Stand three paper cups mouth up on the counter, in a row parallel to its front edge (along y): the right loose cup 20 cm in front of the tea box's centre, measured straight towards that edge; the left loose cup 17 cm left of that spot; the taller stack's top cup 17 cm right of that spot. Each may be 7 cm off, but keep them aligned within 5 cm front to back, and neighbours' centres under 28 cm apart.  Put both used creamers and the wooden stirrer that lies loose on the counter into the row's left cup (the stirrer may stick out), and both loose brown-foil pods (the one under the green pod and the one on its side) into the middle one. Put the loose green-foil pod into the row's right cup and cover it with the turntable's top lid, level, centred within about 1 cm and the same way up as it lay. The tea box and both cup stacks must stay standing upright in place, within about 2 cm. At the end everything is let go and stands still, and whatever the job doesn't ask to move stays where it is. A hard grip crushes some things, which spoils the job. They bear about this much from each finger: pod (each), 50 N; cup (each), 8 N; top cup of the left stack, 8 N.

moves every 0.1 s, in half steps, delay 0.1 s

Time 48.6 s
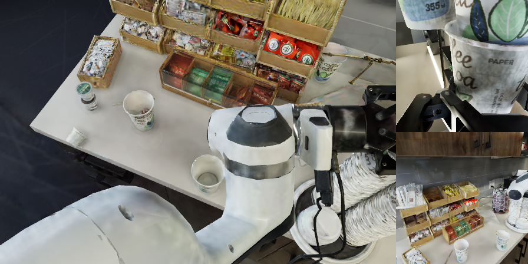C562 R592600302598483492507495600071e453572224

R498428503502498508500
R499452506502498508500
R499478506503496506500
R501502507502496508500
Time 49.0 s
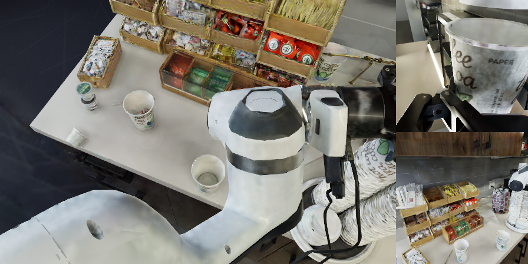C562 R591588302598483492508495600071e450572222

R501512507502496508500
R501514507502498508500
R501512507502498508500
R502510505502498505500
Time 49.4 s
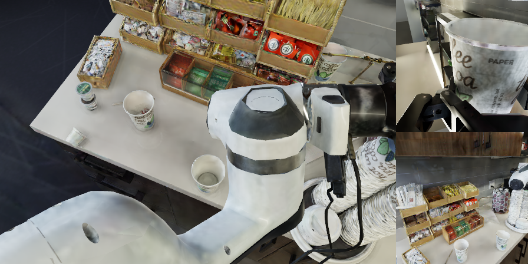C562 R591588302598484492507494600071e449572222

R502506505
R503504502
R503504502
hold
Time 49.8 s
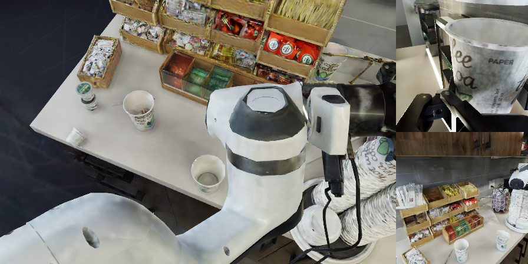C562 R591589302599486493506494600071e450572221

hold
hold
hold
hold
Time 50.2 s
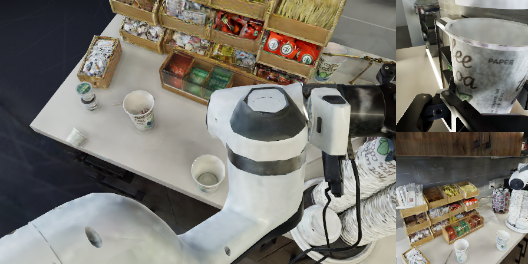C562 R592589302599486493506494600071e450572221

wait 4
R472498509502502505500
R445500520504506509500
R420502528509508517500
R405500529511512518500
R404506524518514524500
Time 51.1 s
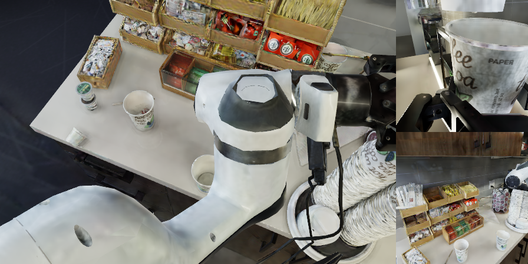C562 R584591308599495490509491599071e448572221

R408512517523516529500
R421522513527518534500
R434526511528518536500
R446534511529518537500
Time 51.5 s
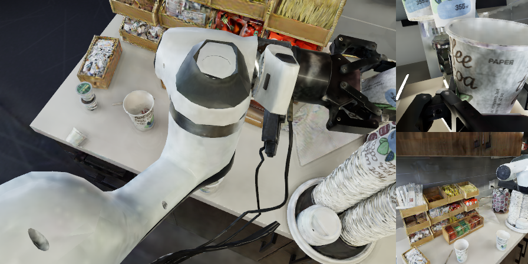C562 R571594312598515484518480596071e446573220

R453538515530518540500
R460546521529516542500
R465550526528514544500
R471556532527512545500
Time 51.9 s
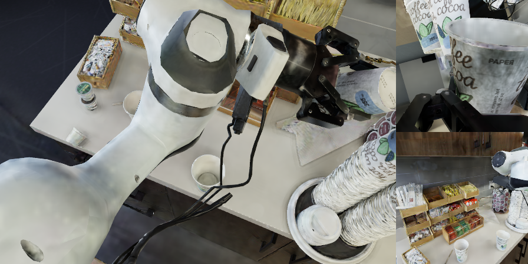C562 R564600314592535483528471591071e447573220

R475560532527512545500
R480564535526510547500
R485566535526508547500
R487570539525506549500
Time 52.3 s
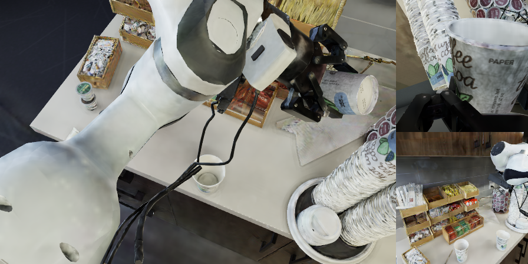C562 R560609320580559487539466585071e451572222

R490570542526504547500
R491570548526502547500
R493570549526502547500
R493570549526502547500
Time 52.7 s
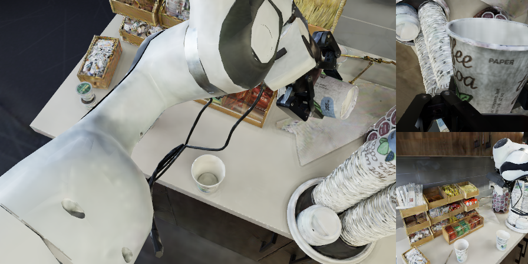C562 R557620326562578495549466580071e457572224

R493570549528502548500
R492570551528502548500
R490568550529502546500
R489568547529502546500
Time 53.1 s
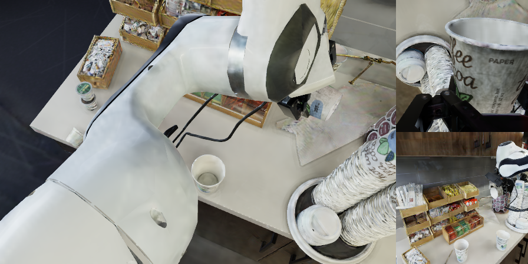C562 R556633335538592510558468575071e464573228

R488568546529502546500
R486570540530504545500
R486570536530506545500
R483572530531508543500
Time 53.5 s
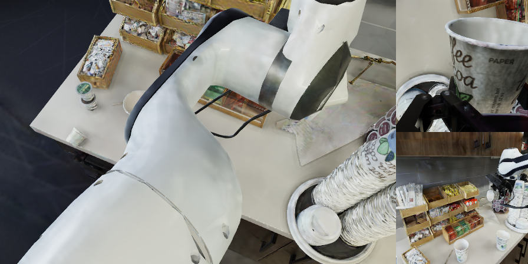C562 R554643342515596525565472571071e470574230

R481576521532510541500
R480578511533512539500
R477578503535514540500
R476578493536516539500
